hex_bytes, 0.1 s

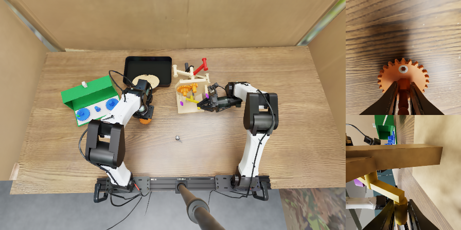R 124 830 336, -97 23 -8, 23 97 2, 15. L -152 855 289, 0 100 -1, 98 0 -18, 16. Camera 893, -1 94 33, 100 1 0

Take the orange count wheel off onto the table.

800800800800800800FFF80F80B7FE8008008008C9
